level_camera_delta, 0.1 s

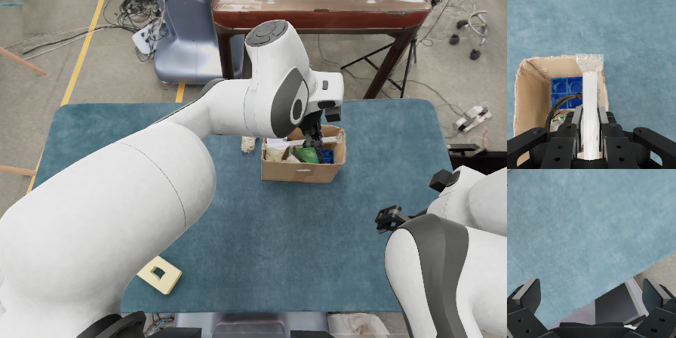R 292 559 80, 0 100 0, 84 0 -55, 85. L 156 603 337, 42 90 -6, -14 0 -99, 12. Camera 863, -1 92 39, 100 1 0

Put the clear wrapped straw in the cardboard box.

R500500500500500500501 L505497506500498499500
